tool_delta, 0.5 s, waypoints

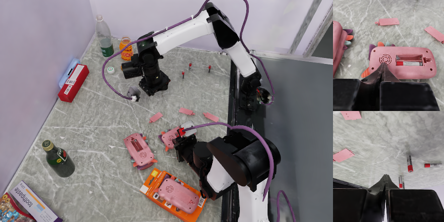R -3 776 676, 12 99 9, -64 0 77, 0. L 35 811 456, -52 21 83, 85 0 53, 0. Camera 850, 1 81 59, 100 -1 0

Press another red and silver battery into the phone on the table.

R485550509499492496500 L496500499500497500500
